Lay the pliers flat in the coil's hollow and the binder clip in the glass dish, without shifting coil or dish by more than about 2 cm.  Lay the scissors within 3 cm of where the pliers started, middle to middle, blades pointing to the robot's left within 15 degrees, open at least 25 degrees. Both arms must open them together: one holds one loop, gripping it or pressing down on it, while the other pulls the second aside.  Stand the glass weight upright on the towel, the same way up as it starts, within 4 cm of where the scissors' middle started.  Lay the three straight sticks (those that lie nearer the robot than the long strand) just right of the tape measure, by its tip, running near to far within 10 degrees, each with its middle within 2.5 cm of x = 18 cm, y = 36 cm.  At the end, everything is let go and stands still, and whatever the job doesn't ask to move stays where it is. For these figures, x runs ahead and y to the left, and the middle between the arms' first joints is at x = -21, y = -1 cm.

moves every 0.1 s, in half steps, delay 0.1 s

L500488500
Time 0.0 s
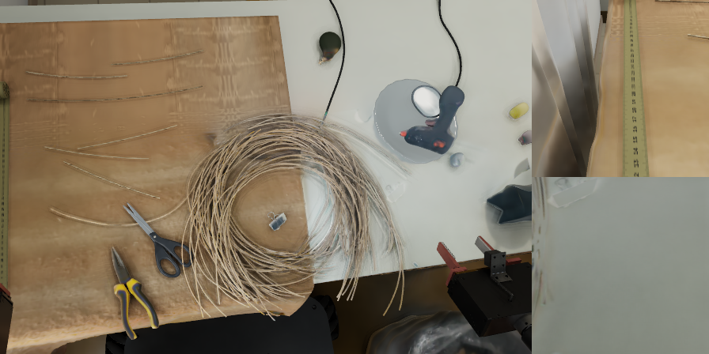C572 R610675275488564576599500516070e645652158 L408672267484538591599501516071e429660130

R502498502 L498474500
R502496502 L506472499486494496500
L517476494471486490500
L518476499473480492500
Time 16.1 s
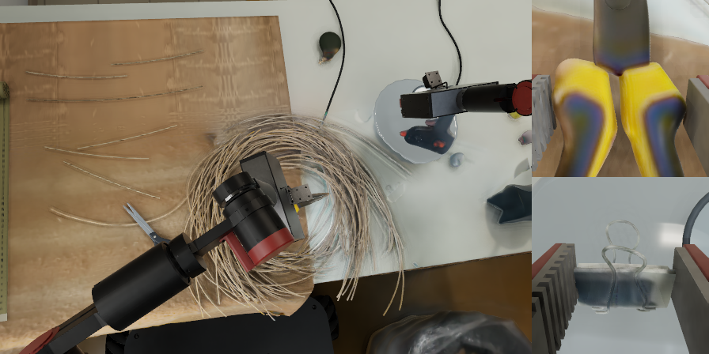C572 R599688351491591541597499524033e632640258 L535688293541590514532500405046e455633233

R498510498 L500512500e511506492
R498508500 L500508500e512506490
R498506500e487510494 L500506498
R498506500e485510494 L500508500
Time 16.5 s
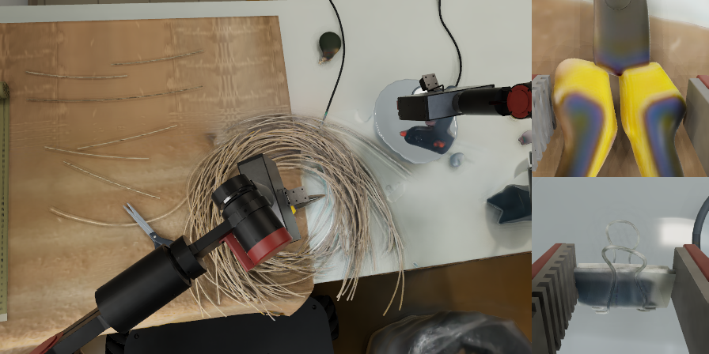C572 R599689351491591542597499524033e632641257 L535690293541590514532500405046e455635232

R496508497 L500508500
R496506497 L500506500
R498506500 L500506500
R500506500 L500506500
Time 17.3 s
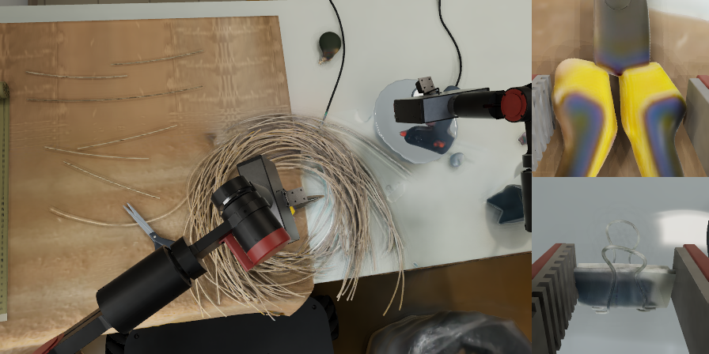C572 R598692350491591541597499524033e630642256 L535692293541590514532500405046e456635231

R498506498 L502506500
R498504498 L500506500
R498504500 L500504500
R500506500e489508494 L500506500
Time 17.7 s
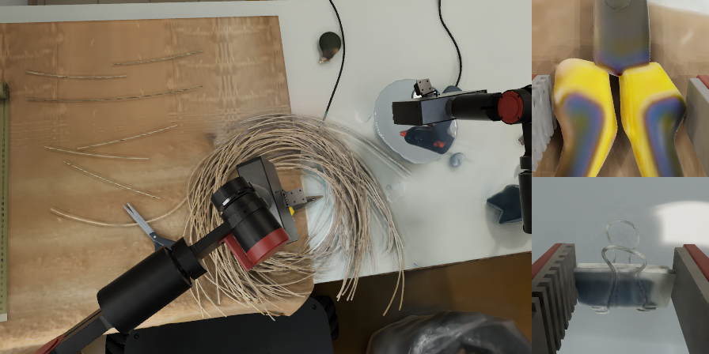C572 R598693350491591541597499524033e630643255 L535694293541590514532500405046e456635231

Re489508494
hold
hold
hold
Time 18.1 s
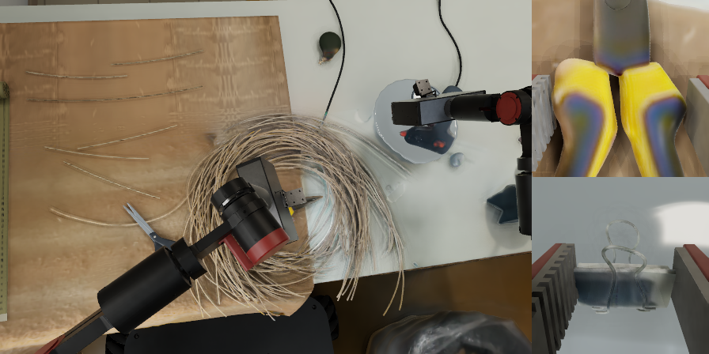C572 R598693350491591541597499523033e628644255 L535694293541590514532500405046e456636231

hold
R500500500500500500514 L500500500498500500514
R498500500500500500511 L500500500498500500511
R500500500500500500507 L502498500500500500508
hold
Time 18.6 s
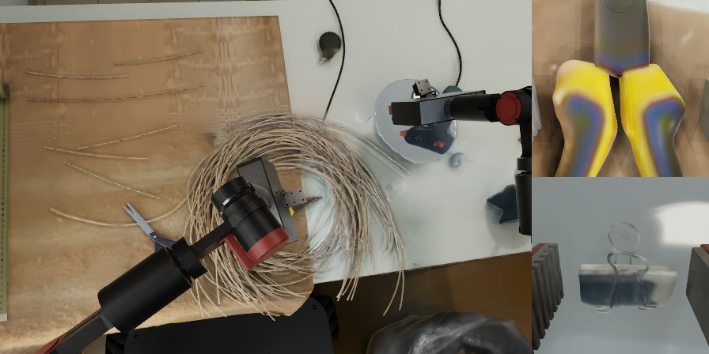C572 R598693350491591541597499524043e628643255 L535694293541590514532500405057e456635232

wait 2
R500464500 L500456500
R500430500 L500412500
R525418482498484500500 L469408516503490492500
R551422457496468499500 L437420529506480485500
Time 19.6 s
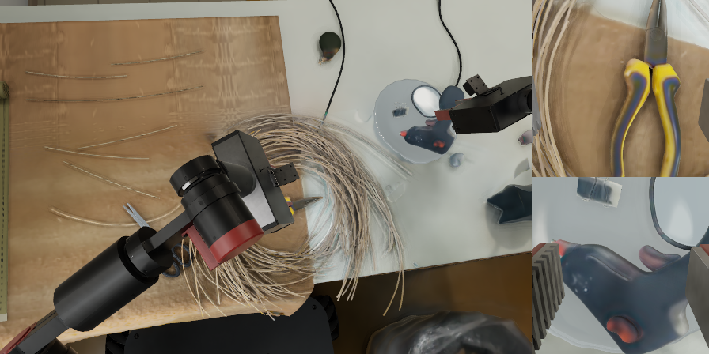C572 R611668339482593533586499550043e641636257 L528667297545587521541500409057e449633235

hold
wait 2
L491506505e494502501
L468522521500502502500e483500504
L437540539499504506500e471496508
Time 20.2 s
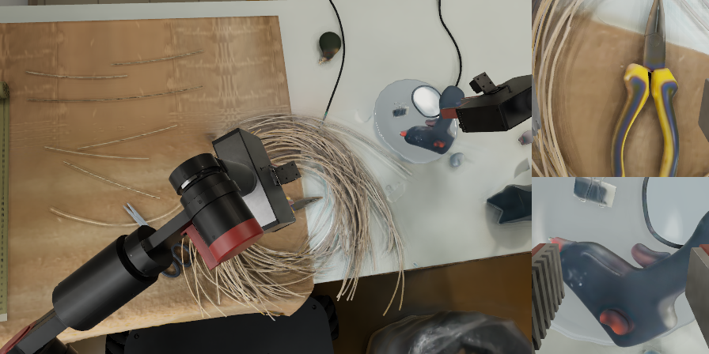C572 R611668339482593533586499550043e642636257 L526669297545587520540500408057e448633235

L409552555497502506500e458492512
L387558564495502505500e449490515
L368560567e443486516
L357554565e437486513
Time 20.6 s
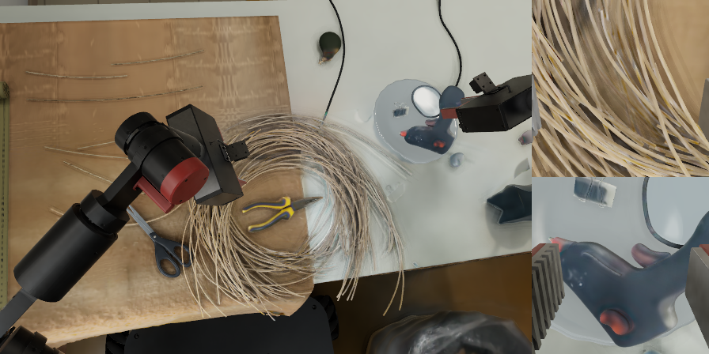C572 R611668339482593533586499550043e642636257 L501682311542589516537499407057e438631238

L352546558498498498500e438482511
L359536551501496496500e442478511
L372526543503496494500e446480508
L392518534505496495500e457482506
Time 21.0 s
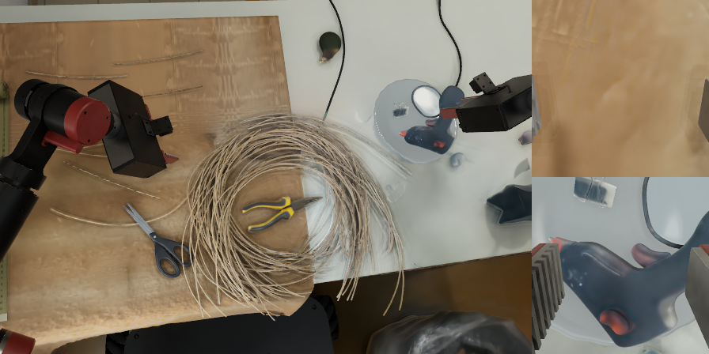C572 R611668339482593533586499550043e642636257 L471691322544588517538499407057e425628240

L417510524505494497500e465486503
L452504513e480490501
L483500506e496494501
hold
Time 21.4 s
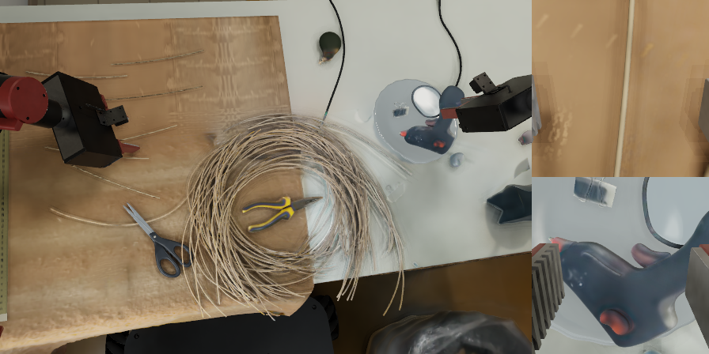C572 R611668339482593533586499550043e642636257 L459693326545587520541500409057e420625240

hold
hold
hold
L500504498500500498461
L501508496500500498461
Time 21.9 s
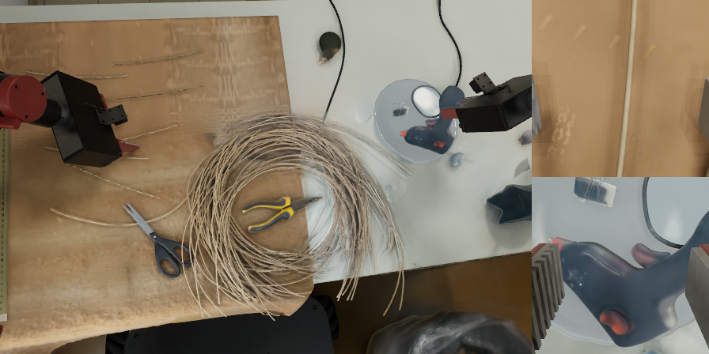C572 R611668339482593533586499550043e642636257 L459693326545587520541500409046e420625240

L500508498500500500471
L500508498500500500484
L500504500500500500494
L500504500
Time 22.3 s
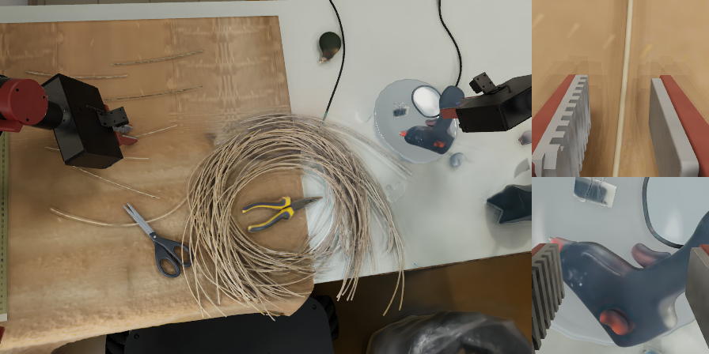C572 R611668339482593533586499550043e642636257 L459695325546587520541500409019e420626240

L500506500
L500506500
L500506500
L500506500
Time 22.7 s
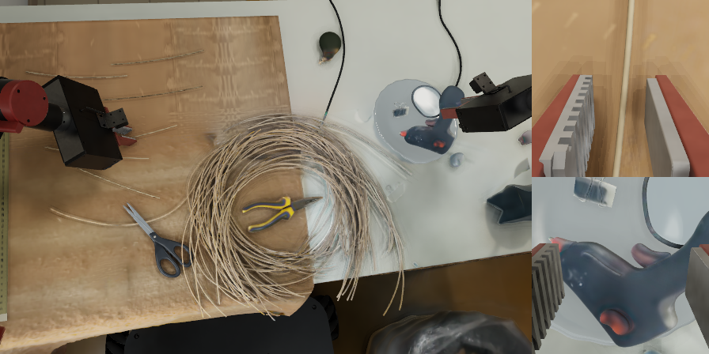C572 R611668339482593533586499550043e642636257 L459695325545587520541500409018e420626240

L500500500
L500500500
hold
L498500500
L498498498
hold
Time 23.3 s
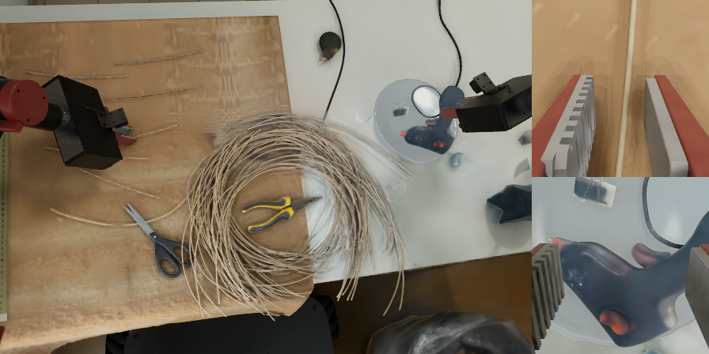C572 R611668339482593533586499550043e642636257 L459695325546587520541500409018e420626240

hold
hold
hold
L500498500500500500482
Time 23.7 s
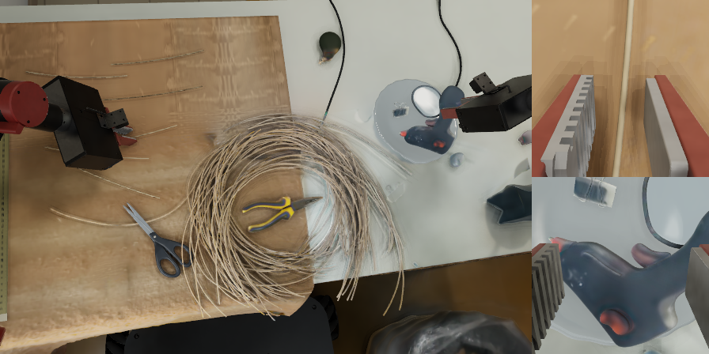C572 R611668339482593533586499550043e642636257 L459695325546587520541500409018e420626240

L500500500500500500482
L500500500500500500492
hold
hold
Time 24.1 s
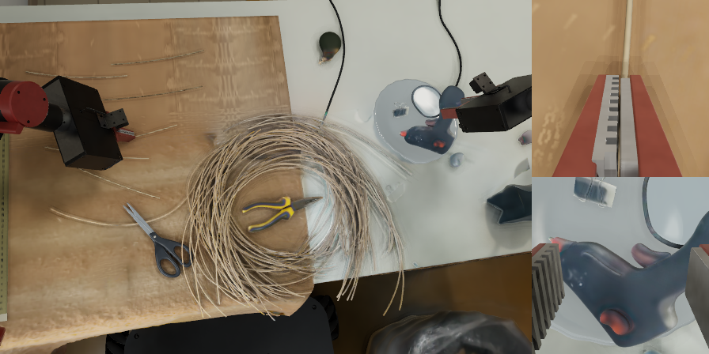C572 R611668339482593533586499550043e642636257 L459695325546587520541500409001e419627239

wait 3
L500480500
L500460500
L493466493500484500500
L486476486500466500500
L485484479500464502500
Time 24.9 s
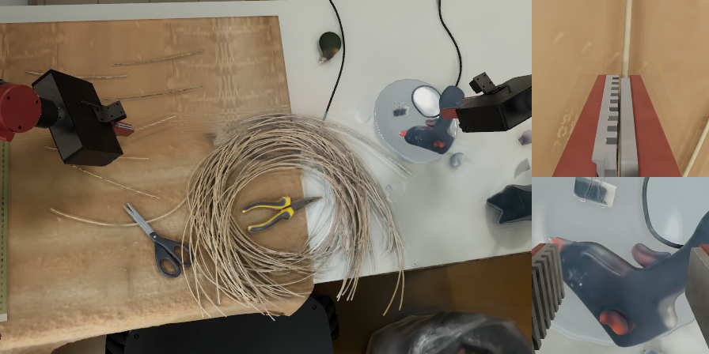C572 R611668339482593533586499550043e642636257 L458688324543586526553499415001e417632236

L485482479500464502500
L485482479500464500500
L485482479500464500500
L487480480500464500500
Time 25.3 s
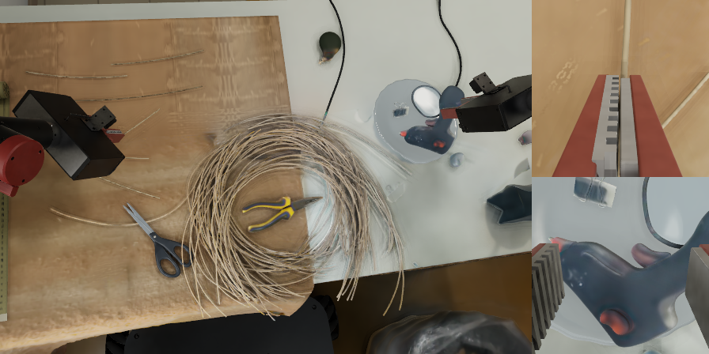C572 R611668339482593533586499550043e642636257 L455683320533587537575499434001e416642228

L487480480500464500500
L492492489500482502500
hold
hold
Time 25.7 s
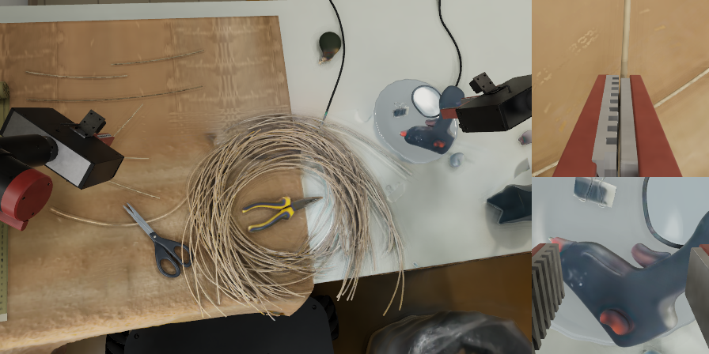C572 R611668339482593533586499550043e642636257 L453681318527587542584500447001e418647224

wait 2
L501502496500498500500e505508493
L500508484502492498500e516526476
L497518465505486497500e530546450
L483526449505476497500e543560428
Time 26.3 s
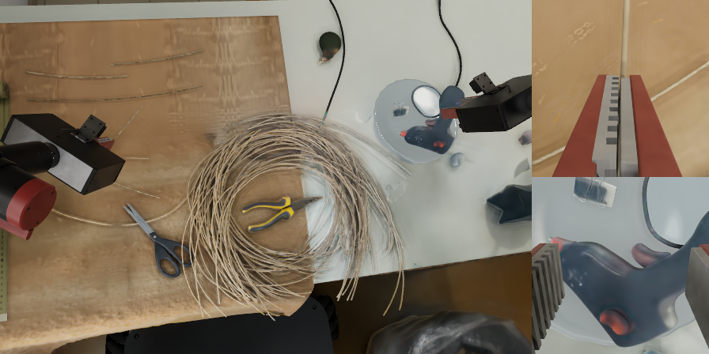C572 R611668339482593533586499550043e642636257 L452682314525586545587500451001e422652217

L464530430505466495500e552564409
L441534410503458494500e559562392
L417536392498450498500e564552384
L402534376496446499500e564538384
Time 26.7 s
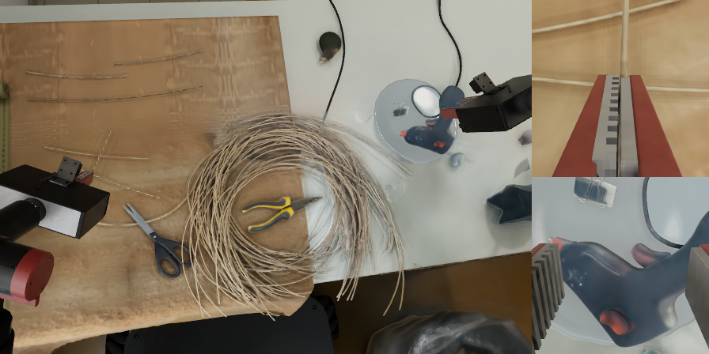C572 R611668339482593533586499550043e642636257 L442687299514584553597499476001e432663200

L395532365494446499500e560526388
L403528368492450501500e549514402
L424522389491460503500e537504427
L456512431494478501500e523500457
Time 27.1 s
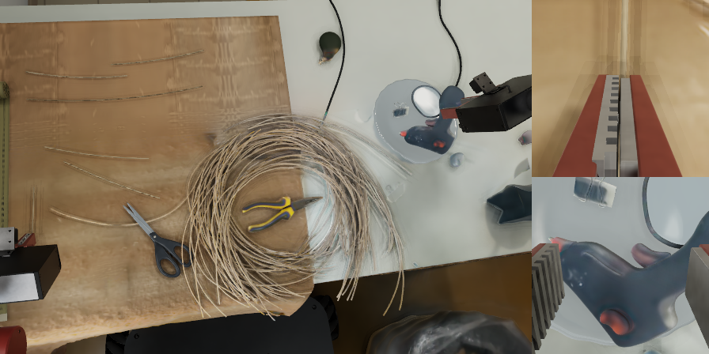C572 R611668339482593533586499550043e642636257 L419693270491586550598500518001e443668179

L486504474498492500500e508500485
L499502496
hold
hold
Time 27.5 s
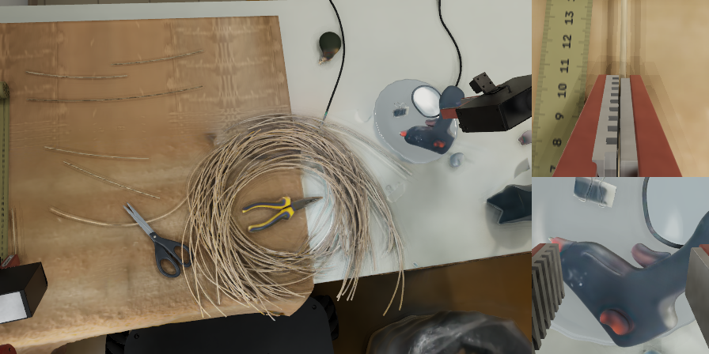C572 R611668339482593533586499550043e642636257 L416694266489587549598500522001e445668174

hold
L500500500500500500518
L500500500500500500518
L500500500500500500510
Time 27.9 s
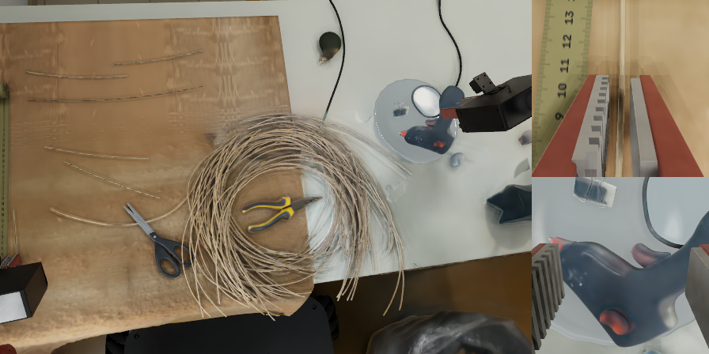C572 R611668339482593533586499550043e642636257 L416694266489587549598500522018e445668174

hold
hold
hold
L500484500
L500468500
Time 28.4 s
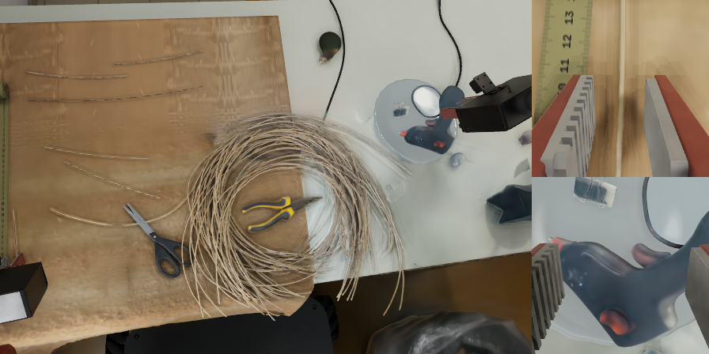C572 R611668339482593533586499550043e642636257 L416693265490587548598500522018e447667178

L515444533498484498500
L531426561496468497500
L520452541498480498500
L504486511
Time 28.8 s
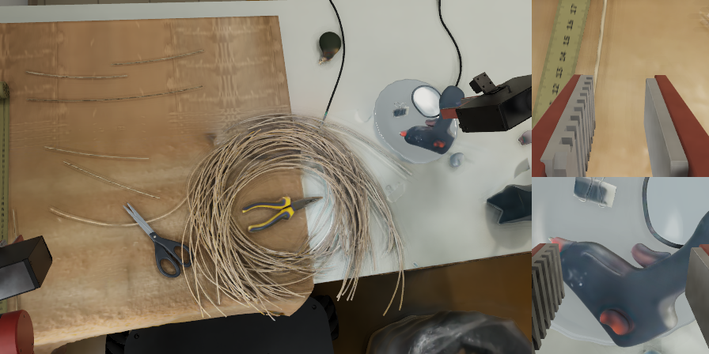C572 R611668339482593533586499550043e642636257 L421681274485588546594498535018e451664190

hold
hold
hold
L501500504e500500502
L510502516e499498508
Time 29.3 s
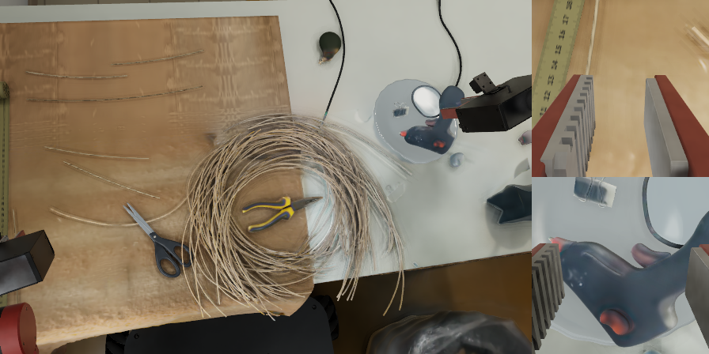C572 R611668339482593533586499550043e642636257 L421681274485588545593498535018e452663193

L518504529501496496500e498496516
L526506540499494494500e496492528
L535508550497494493500e497488536
L540508559497492493500e496484542
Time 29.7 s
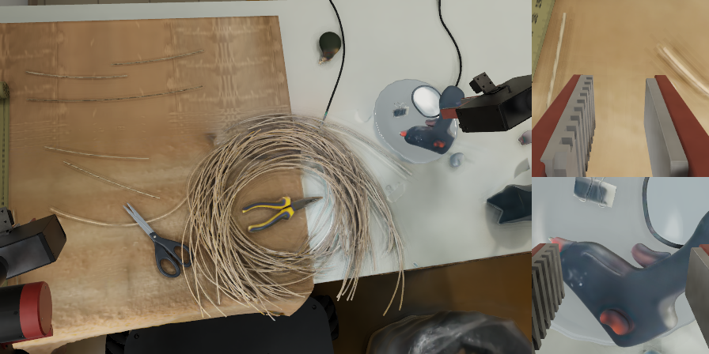C572 R611668339482593533586499550043e642636257 L426683282486589543592495540018e451661198

L545508565497490493500e495480548
L548510568497488493500e494476552
L549512566495486491500e496472554
L549512564495484493500e495468558
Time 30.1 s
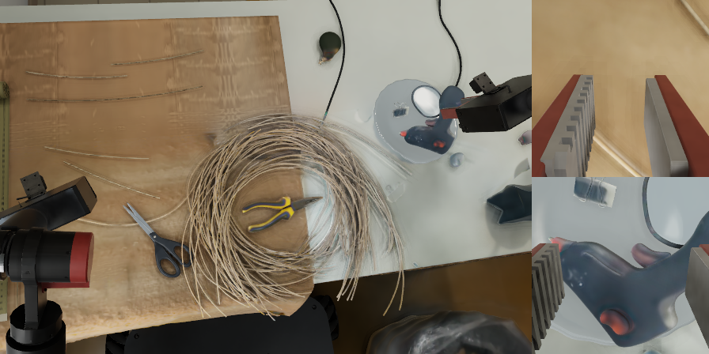C572 R611668339482593533586499550043e642636257 L436686296487591538587492549018e450657208

L547512562495480495500e493464558
L540512557493478495500e493460560
L533512551492478497500e495456558
L526510544494476499500e496454554
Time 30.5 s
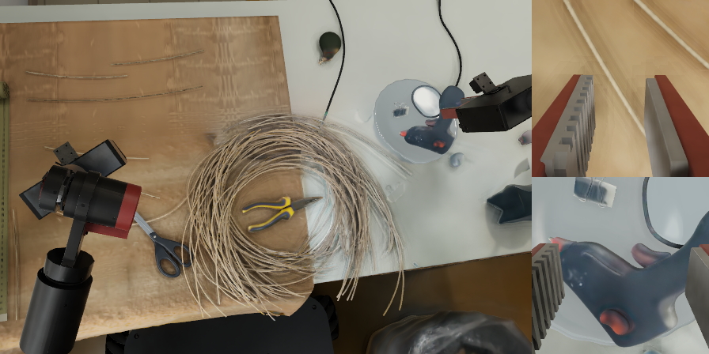C572 R611668339482593533586499550043e642636257 L445690308484594531576492564018e448648220

L519510537494472499500e496452552
L511510532494472501500e496448550
L502506525493472503500e495448546
L495504517495470503500e496450540
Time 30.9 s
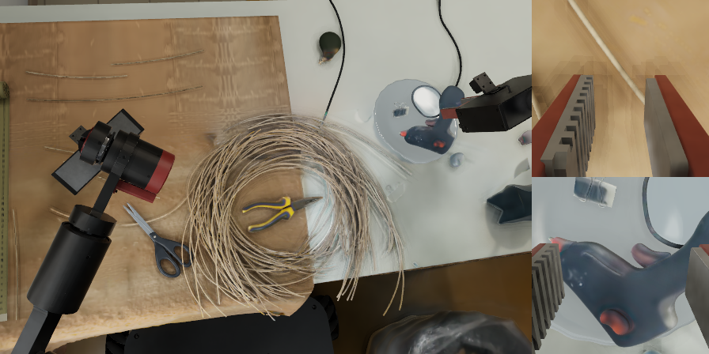C572 R611668339482593533586499550043e642636257 L447693314478595521560496580018e448638231

L488502514497470504500e497454534
L484502510497472504500e497456530
L483500506497476504500e498460526
L481498503499478506500e499466520
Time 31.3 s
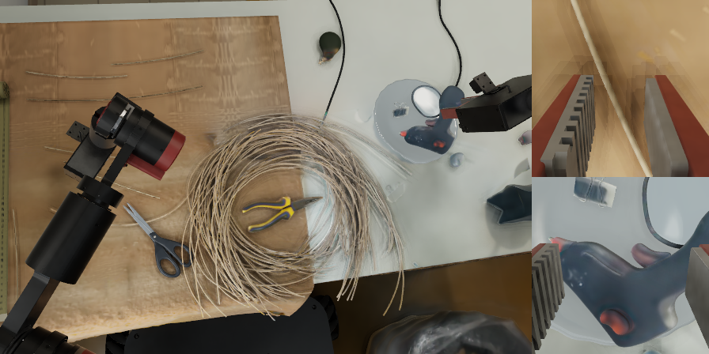C572 R611668339482593533586499550043e642636257 L444694316471595513541499591018e447629237

L484496502499482504500e500472516
L488496500500488502500e500480510
L494498501500492502500e501488506
Le499494504
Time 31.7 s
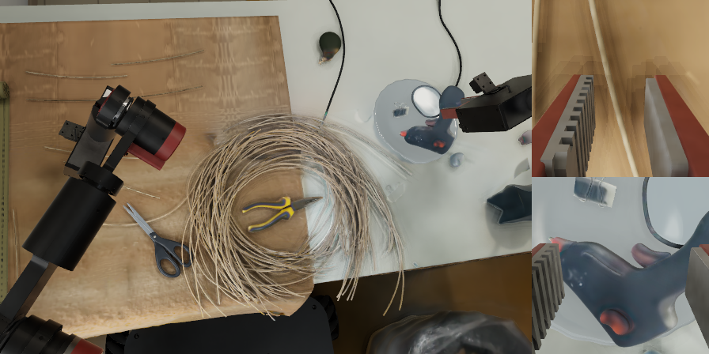C572 R611668339482593533586499550043e642636257 L441693316467594510531501595018e447624240

hold
hold
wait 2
L500504500
L500508500
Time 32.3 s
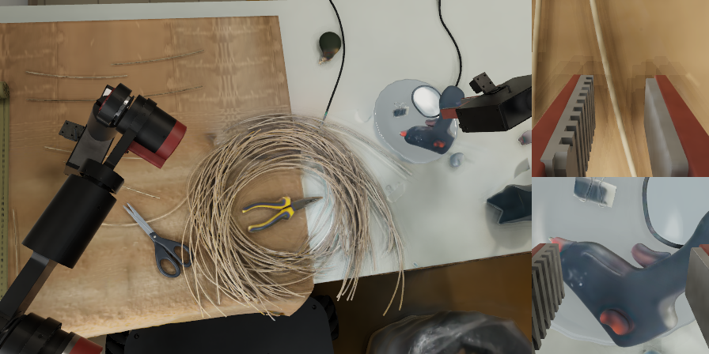C572 R611668339482593533586499550043e642636257 L442693316467594510531501595018e447623241

L500508500
L500506498
L500506500
L500508500
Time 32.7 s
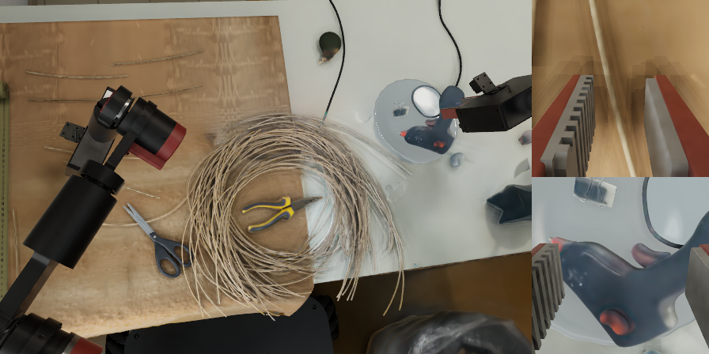C572 R611668339482593533586499550043e642636257 L442695316467594510531501595018e447623241

L500506500
L500506500
L500506500
L500500500
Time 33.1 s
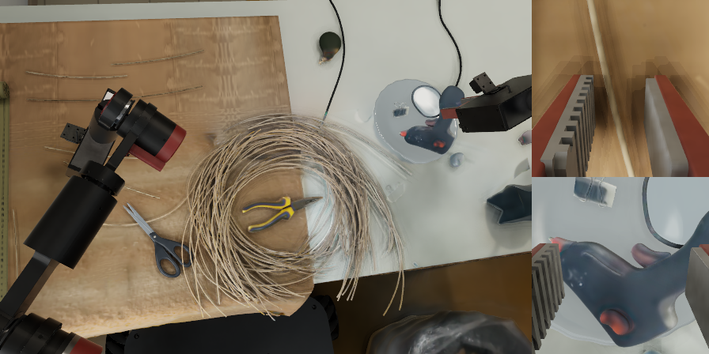C572 R611668339482593533586499550043e642636257 L441696316467594510531501595018e447623241

L500500500
hold
hold
L500500500500500500482
L500500500500500500482
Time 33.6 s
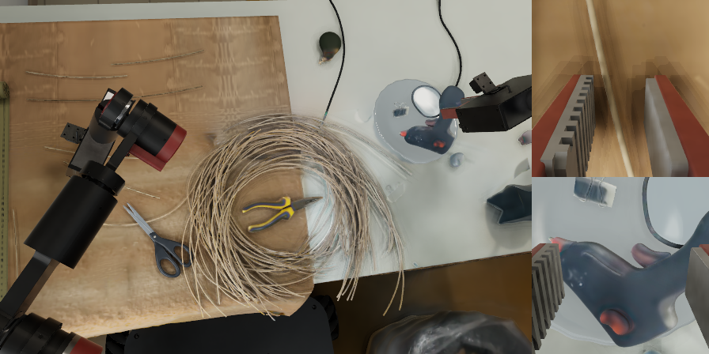C572 R611668339482593533586499550043e642636257 L441696316467594510531501595008e447623241

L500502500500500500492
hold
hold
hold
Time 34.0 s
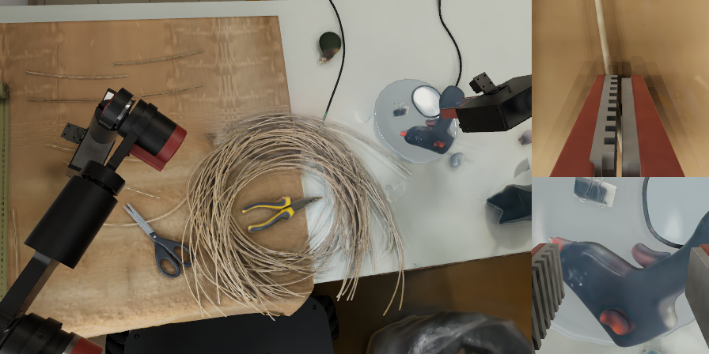C572 R611668339482593533586499550043e642636257 L442696316467594510531501595002e447624240

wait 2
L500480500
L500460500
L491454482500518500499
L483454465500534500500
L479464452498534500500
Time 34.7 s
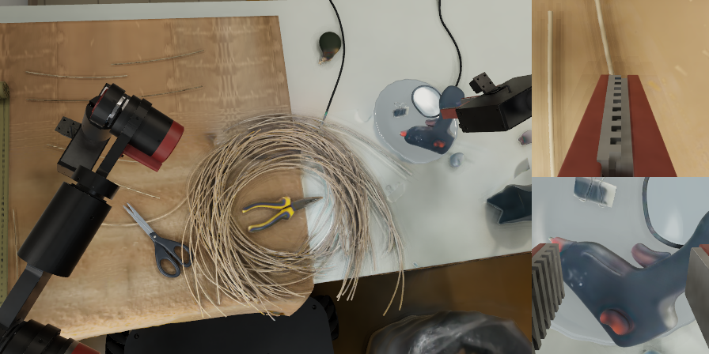C572 R611668339482593533586499550043e642636257 L441686313470594514543500590000e444631237

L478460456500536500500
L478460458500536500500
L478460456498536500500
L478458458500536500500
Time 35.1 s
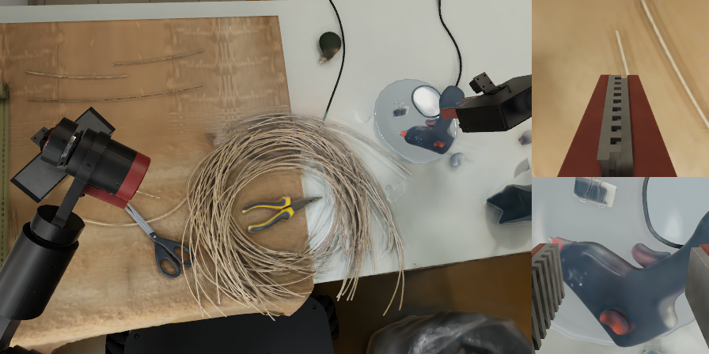C572 R611668339482593533586499550043e642636257 L436676304475594522567500574000e436642230

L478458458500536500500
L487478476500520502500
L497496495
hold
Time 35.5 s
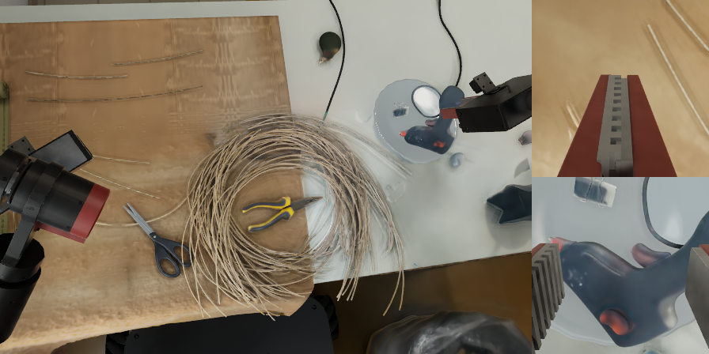C572 R611668339482593533586499550043e642636257 L433671299478594526578501562000e431645227

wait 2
L500498500500500500518
L500496500500500500518
L500498500500500500511
hold
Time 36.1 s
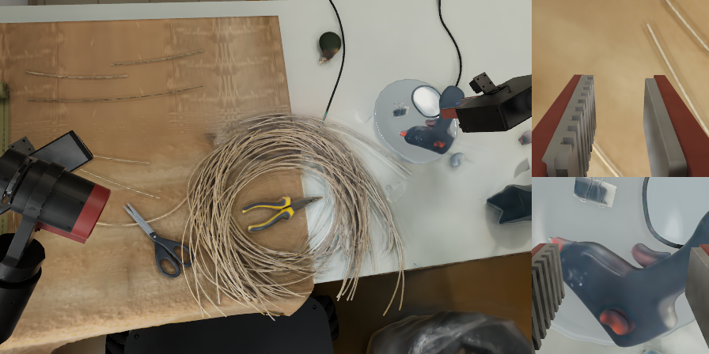C572 R611668339482593533586499550043e642636257 L433671299478594526578501562017e431645227

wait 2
L502502502e502498502
L508508511498496500500e503492509
L518516525498490498500e506484515
L525522534498488498500e509478520
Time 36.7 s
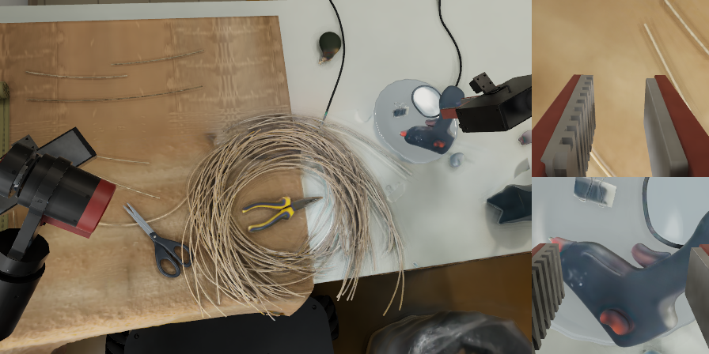C572 R611668339482593533586499550043e642636257 L435673301478594525576501566018e432643229

L531528537498484500500e513472524
L530532539500480500500e514468526
L526536540500478500500e516464527
L523540536498474500500e516460529
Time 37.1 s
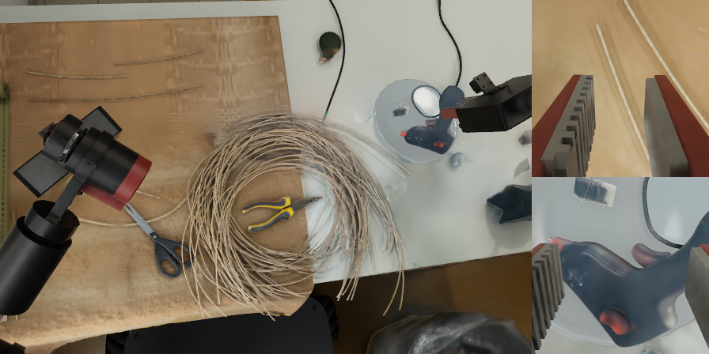C572 R611668339482593533586499550043e642636257 L441681310475595520564501577018e434637234

L518538531500474500500e516460527
L508536526502474500500e517462523
L501534518500472502500e515462521
L496528514500474502500e515464521
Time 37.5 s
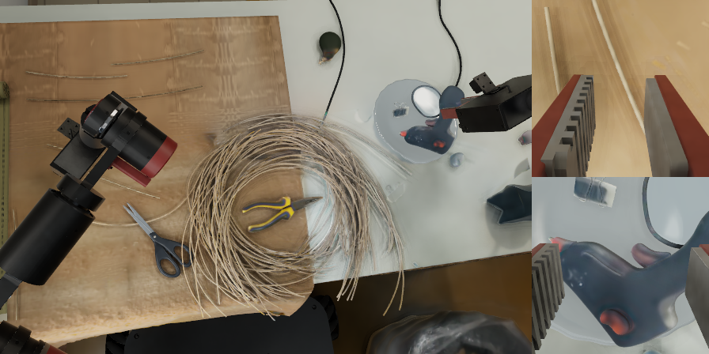C572 R611668339482593533586499550043e642636257 L443690315470595514546502589018e438629239

L494520511504480503500e510474514
L493514507502484502500e507482509
L493508503500492500500e505488505
Le498500500
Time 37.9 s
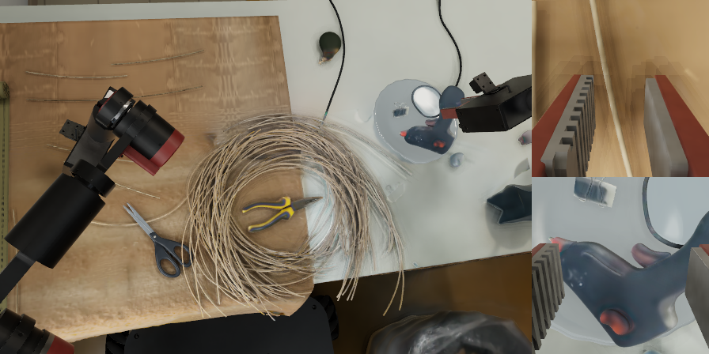C572 R611668339482593533586499550043e642636257 L442693316468594511535501594018e440623242

hold
hold
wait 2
L500502498
L501506496
